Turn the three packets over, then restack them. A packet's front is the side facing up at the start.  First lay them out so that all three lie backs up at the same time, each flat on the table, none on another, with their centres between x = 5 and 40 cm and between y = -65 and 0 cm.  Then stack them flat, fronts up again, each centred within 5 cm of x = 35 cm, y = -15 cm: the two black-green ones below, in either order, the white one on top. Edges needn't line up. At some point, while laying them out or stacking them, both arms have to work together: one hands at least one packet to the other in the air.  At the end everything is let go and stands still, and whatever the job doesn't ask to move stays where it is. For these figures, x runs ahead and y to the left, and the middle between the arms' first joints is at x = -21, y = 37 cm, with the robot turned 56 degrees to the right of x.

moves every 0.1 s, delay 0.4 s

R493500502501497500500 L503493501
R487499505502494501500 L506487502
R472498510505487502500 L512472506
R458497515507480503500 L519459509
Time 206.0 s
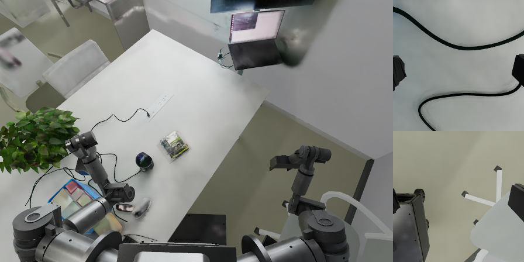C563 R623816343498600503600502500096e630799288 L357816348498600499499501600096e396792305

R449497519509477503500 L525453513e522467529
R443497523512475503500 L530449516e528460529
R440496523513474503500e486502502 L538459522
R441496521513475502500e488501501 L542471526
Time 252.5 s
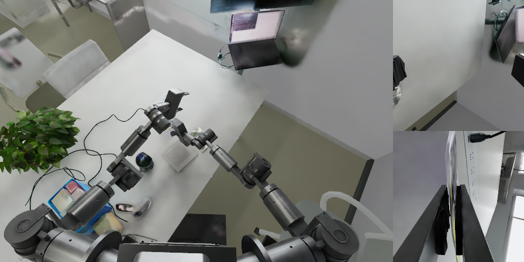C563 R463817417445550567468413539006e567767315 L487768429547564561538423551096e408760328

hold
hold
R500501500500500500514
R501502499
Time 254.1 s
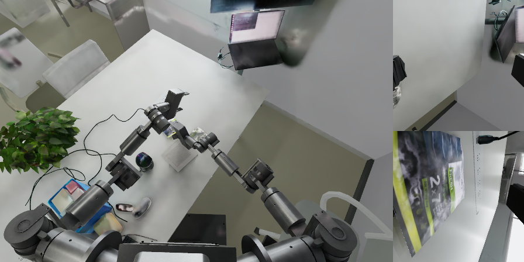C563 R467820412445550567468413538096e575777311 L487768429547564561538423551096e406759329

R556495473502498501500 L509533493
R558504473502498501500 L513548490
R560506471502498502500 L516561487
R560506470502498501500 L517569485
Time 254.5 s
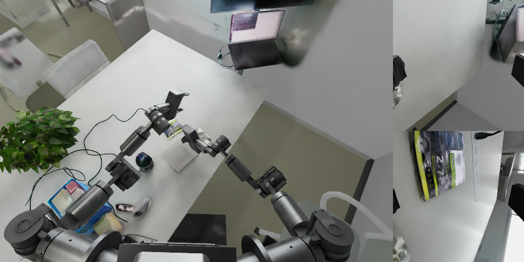C563 R485810401444549567468413537096e595789306 L488771428547564561539423551096e406762327

R553505474502498501500 L516564486
R547505478 L514556487
R533504485501499500500 L510538491
R519502492 L505522495
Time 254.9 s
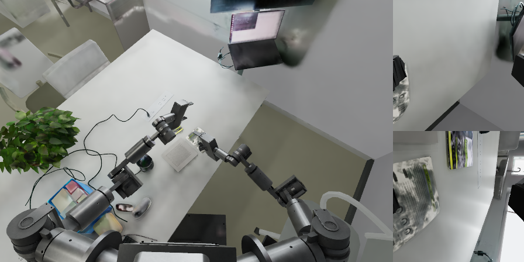C563 R510811388440545566469411533096e621797297 L495795424547564561538423551096e408770320

R509501496 L502510498
R503501500 L501503499
hold
hold
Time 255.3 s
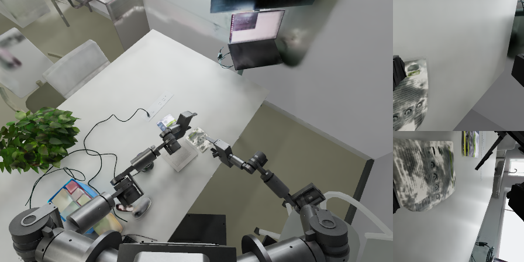C563 R525812381438544565469410531096e637798290 L499812420547564561539423551096e409775315

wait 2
R500500501 L500505499
R499501501 L501511499
R498503502 L502514498
R497505504 L503515497500501500500
R496506505 L502512498
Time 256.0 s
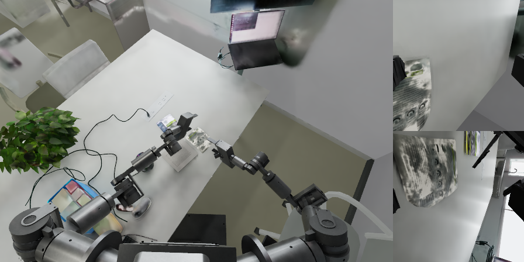C563 R525813381438544565469410531096e639798289 L499813420547564561539423551096e410775314

R496507505500499500500 L500509499
R496507505 L500507500
R497507506 L500507500e496499504
R496507506 L500505500e495499504
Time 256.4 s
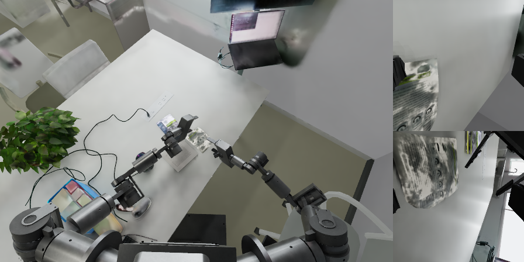C563 R524815383438544565469410531096e638798290 L500819419547564560539423551096e410776313

R496507505 L499504501
R496506505500499500500 L500504500
R496505505 L500504500
R498503503 L500504500
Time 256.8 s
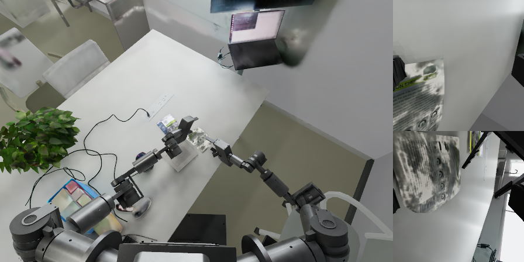C563 R523818385438544565469410531096e636798291 L500822419547564560539423551096e409776313

R499502501 L500504499
L499503499
L499502500
hold
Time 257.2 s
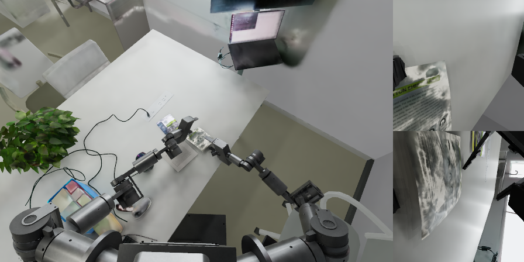C563 R521820387437544564469410531096e635798292 L501823420548564561539423551096e409776313

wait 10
R495500505
R490500510
R489499511
R490499510
R495500505500500500460
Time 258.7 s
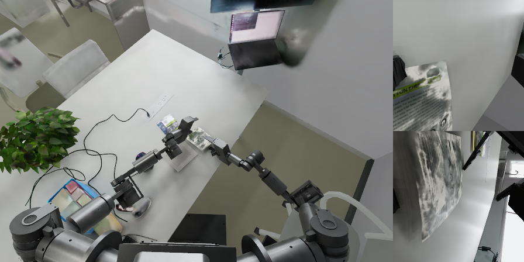C563 R520820388437544564469410531096e634797293 L501823420548564561539423551095e409776313

R499500501500500500460 L499500499
R500500500500500500460
R500500500500500500460 Le495498505
R500500500500500500464 L500500500e495498505
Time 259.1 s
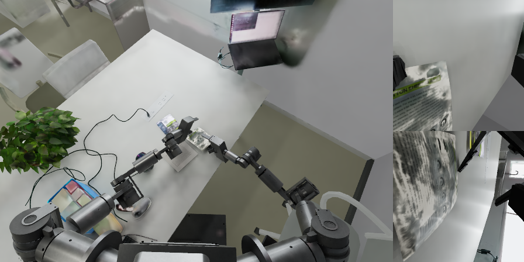C563 R516820392437544564469410531072e630797296 L501823420548564561539423551095e409776314

R500500500500500500479
L499499500
hold
hold
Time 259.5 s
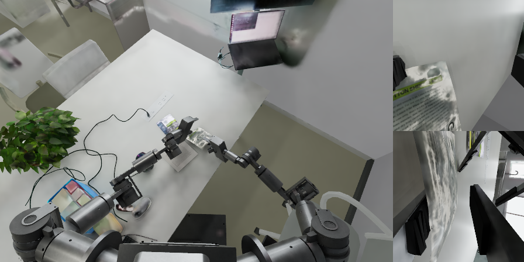C563 R516820392437544564469410531008e630797296 L501823419548564561539423551095e408776314

hold
R500500500500500500506
hold
hold
